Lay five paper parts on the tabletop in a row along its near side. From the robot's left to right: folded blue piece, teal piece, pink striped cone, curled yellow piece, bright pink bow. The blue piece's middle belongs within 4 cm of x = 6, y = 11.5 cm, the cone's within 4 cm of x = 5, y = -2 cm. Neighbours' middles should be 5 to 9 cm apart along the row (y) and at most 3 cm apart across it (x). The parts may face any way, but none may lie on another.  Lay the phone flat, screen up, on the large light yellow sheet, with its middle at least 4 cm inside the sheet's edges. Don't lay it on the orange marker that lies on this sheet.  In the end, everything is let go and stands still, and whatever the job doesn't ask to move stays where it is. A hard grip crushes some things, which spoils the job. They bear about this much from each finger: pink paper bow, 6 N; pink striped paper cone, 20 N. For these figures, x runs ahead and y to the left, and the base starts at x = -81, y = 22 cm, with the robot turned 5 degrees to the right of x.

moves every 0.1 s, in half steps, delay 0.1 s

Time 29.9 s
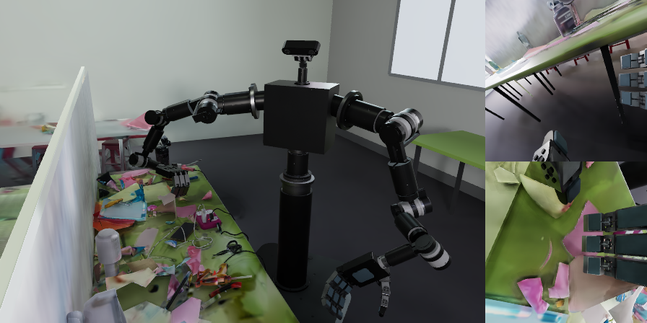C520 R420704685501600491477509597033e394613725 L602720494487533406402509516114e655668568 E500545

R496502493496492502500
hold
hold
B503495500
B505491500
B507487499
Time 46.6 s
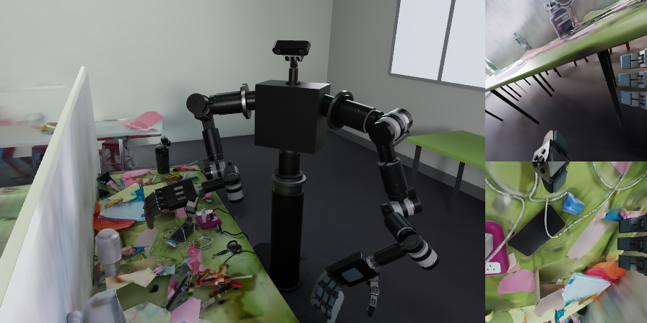C520 R429694587498591542595514474114e481661669 L592720494488533406402509516114e645668568 E500545

R498512501
R500498500
hold
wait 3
R502516521
R506530540499498498500
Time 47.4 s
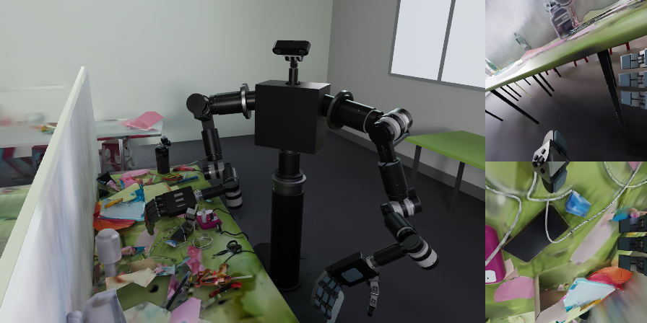C520 R429697589497591542595515474114e479662672 L592720494488533406402509516114e645668568 E500545

R504538546
R501542545
R501542545
R501542545
R500524525e485506519
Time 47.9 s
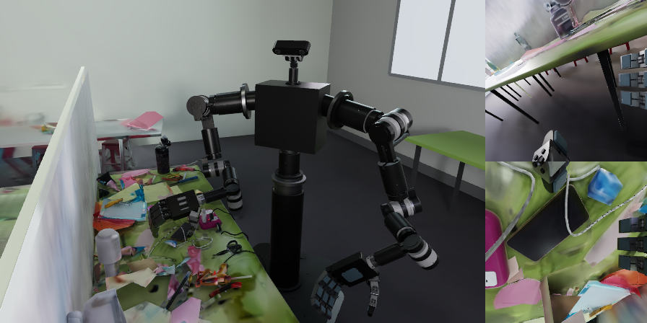C520 R430708600499591542596513474114e478664682 L592720494488533406402509516114e645668568 E500545

R499506507e489504501
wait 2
R498502501
R499504503
R500504504
R500502504
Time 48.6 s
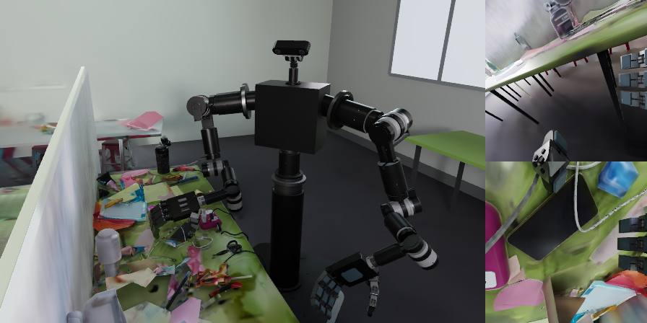C520 R430709602498591542596514474114e476664684 L592720494488533406402509516114e645668568 E500545

R501504502
R500506500
R500504500
R500504500
R500504500
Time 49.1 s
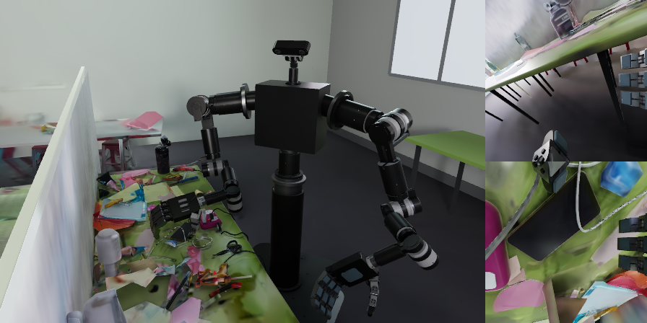C520 R430710602498591542596514475114e476665684 L592720494488533406402509516114e645668568 E500545

R498506501
R500500500
R500500500
hold
R500500500
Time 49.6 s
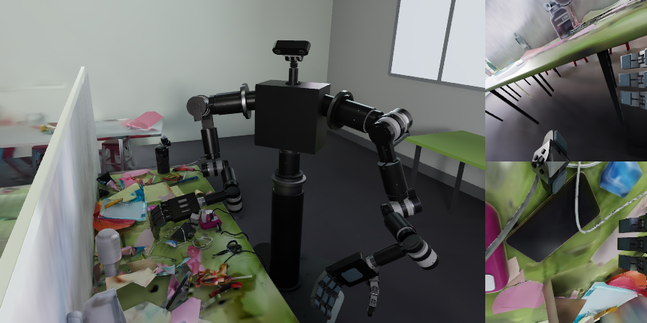C520 R430710602498591542596514475114e475665685 L592720494488533406402509516114e645668568 E500545

R500496500
hold
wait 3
R490502503493494499500
R479504503488488499500
R475506504488486499500
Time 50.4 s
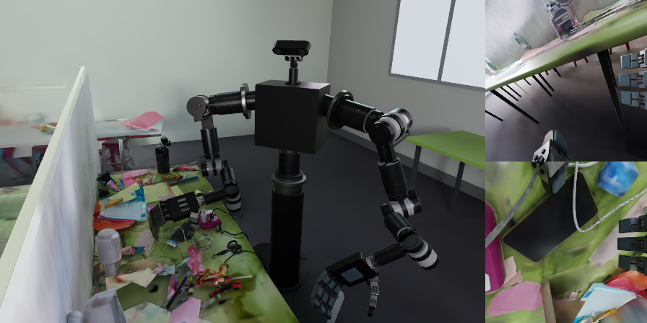C520 R427710602496593536597512479114e471665690 L592720494488533406402509516114e645668568 E500545

R475504504486486499500
R475504504486488499500
R473504505488488499500
R489502513493496499500
R502502521500506500500
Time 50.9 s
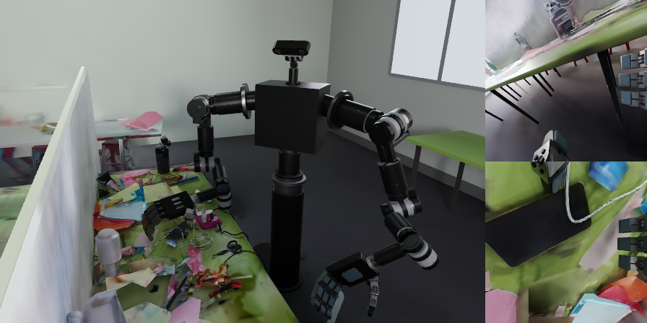C520 R422711603495597526599509486114e465666699 L592720494488533406402509516114e645668568 E500545

R510500522500510500500
R510500522500512500500
R510500522500512500500
R509500520500510500500
R498502517497504499500
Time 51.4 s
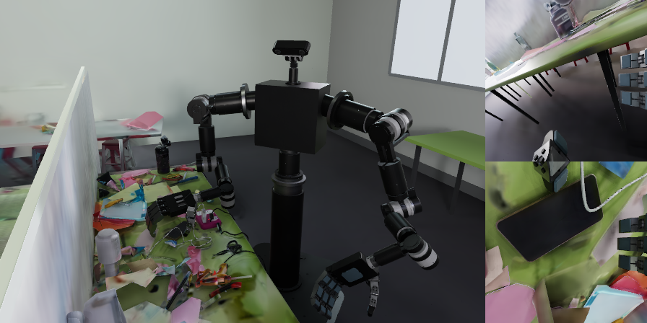C520 R425711609498596526597509476114e466665701 L592720494488533406402509516114e645668568 E500545

R487502514496498500500
R481502515496498500500
R481502515495498498500
R481502515496496500500
R483502514496496500500
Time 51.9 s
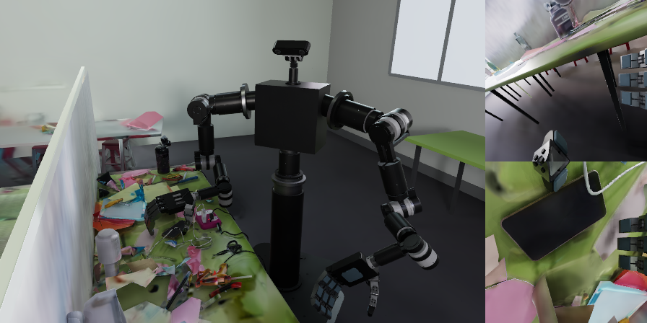C520 R420711613498598521597507478114e463665706 L592720494488533406402509516114e645668568 E500545

R483502514495498498500
R481502515493498499500
R489502508
R497500504
hold
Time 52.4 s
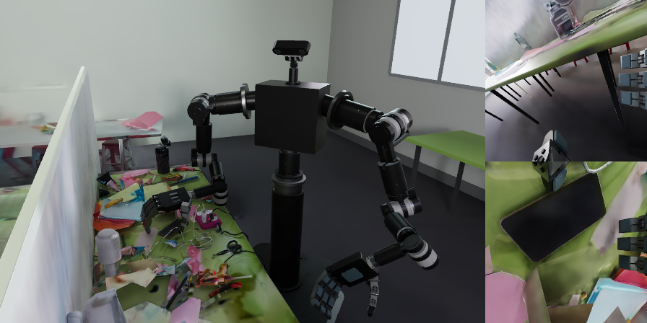C520 R417712615498599517598506479114e460664709 L592720494488533406402509516114e645668568 E500545

hold
R506498506509508500490
R510498515518518499490
R515496515519520497494
R517496514517520498490
R517496514517522498492
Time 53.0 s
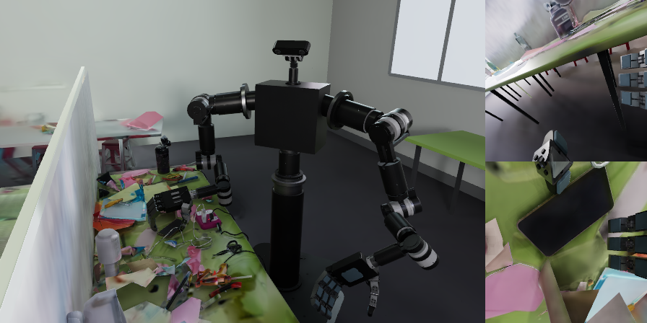C520 R420711619502595531594509467096e468665703 L592720494488533406402509516114e645668568 E500545

R516494512519522497491
R510496506511512499500
hold
hold
hold
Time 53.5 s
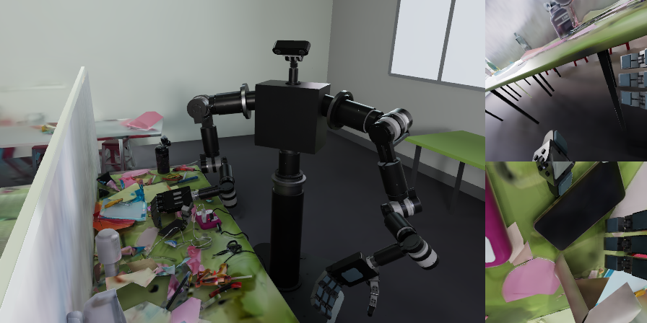C520 R422711621507592539590511459086e474664695 L592720494488533406402509516114e645668568 E500545

hold
R500502500
R499504498497500499500
R499506498
R500506500
R500504500
R500504500
R500504500
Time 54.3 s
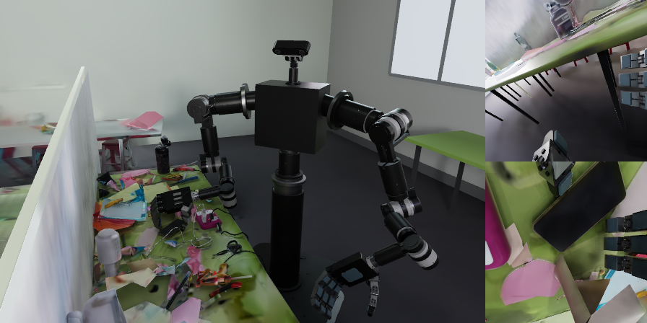C520 R422711621506592538590511458086e474664695 L592720494488533406402509516114e645668568 E500545

R500500500
hold
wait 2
R498504501500500500492
R498506501500500500492
R498506501500500500493
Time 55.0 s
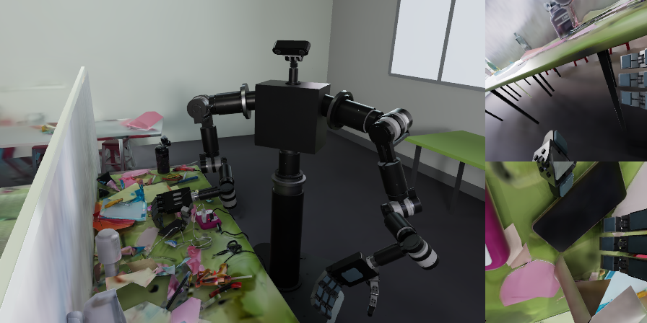C520 R421712620506593537590511458074e473665695 L592720494488533406402509516114e645668568 E500545

R498504501500500500491
R501504502500500500493
R501504502500500500492
R499502503503500501492
R499502503503500501490
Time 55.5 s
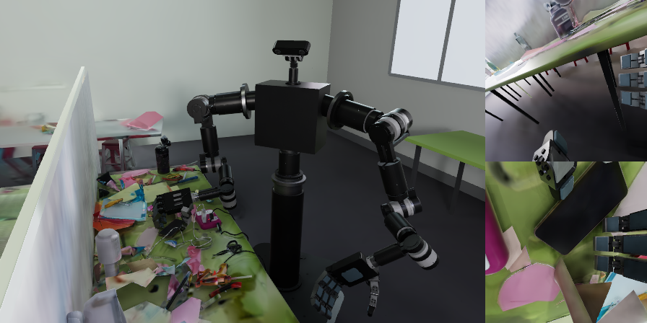C520 R422712620506593536590511459052e473665695 L592720494488533406402509516114e645668568 E500545

R501502502502500499492
R498504505502500499489
hold
hold
hold
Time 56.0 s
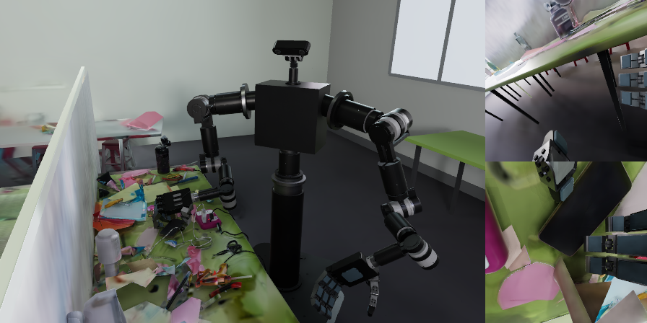C520 R421713620506593537590511459042e471664698 L592720494488533406402509516114e645668568 E500545

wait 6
R496490500498490501500
R491480500497480499500
R478488498496468500500
R467494493492460502500
R460496494496478502500
R460498494500500500500
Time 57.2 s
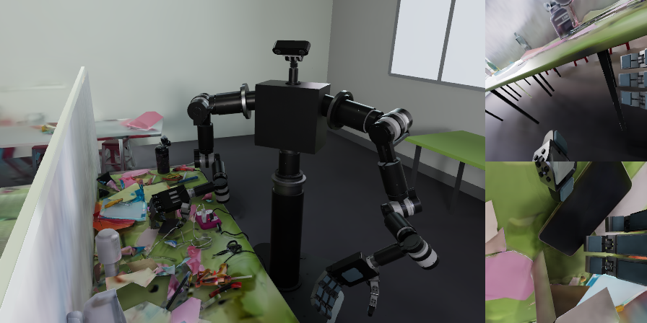C520 R414711620498594535598510481042e463664708 L592720494488533406402509516114e645668568 E500545

R468486492500508500500
R476476493500506500500
R485470494
R494466497502500499500
R499464498
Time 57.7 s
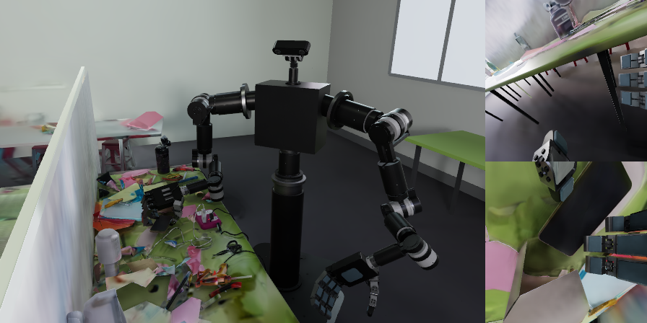C520 R409703619499593537597510478042e461665707 L592720494487533406402509516114e645668568 E500545

R499464498500498500500
R499464498502496499500
R501464497
R498468492
R493468488496500500500
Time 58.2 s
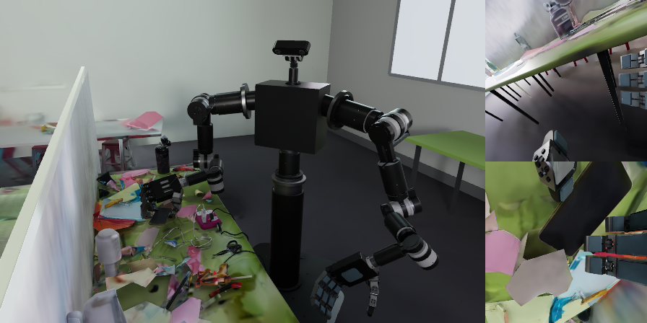C520 R409694618498593537597510480042e463665705 L592720494487533406402509516114e645668568 E500545

R487472480491504500500
R484480475489506501500
R484472479492502502500
R486460487
R487454493500498500500
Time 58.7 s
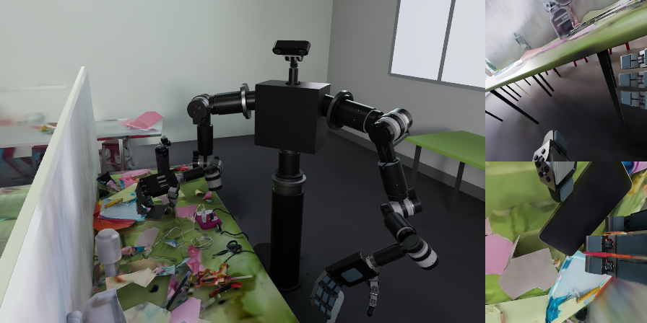C520 R405686614498594533597510478042e462665702 L592720494487533406402509516114e645668568 E500545

R486452496502496499500
R485458522502494499500
R480464547502494499500
R479478570
R480494588500496500500
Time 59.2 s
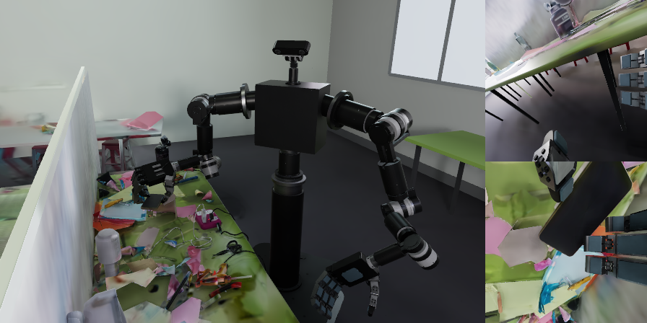C520 R400676625497594534598510482042e458661713 L592720494488533406402509516114e645668568 E500545

R478504598502494499500e444452628
R478510603e439432635
R477508601501496502500
R476506604
R477506608505494502500
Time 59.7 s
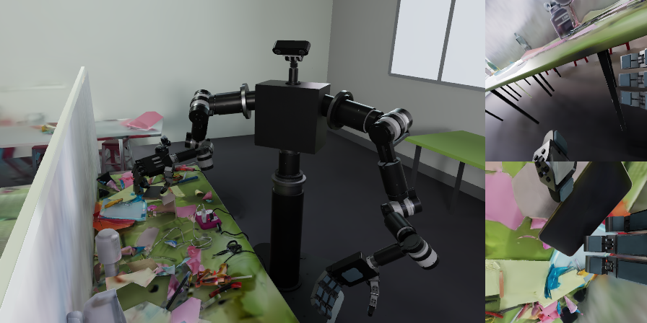C520 R395678649497594533598509485042e446643740 L592720494488533406402509516114e645668568 E500545

R478506603503494501500
R479506604504494503500
R478508607505494502500
R477506605504496503500
R478506607504496503500
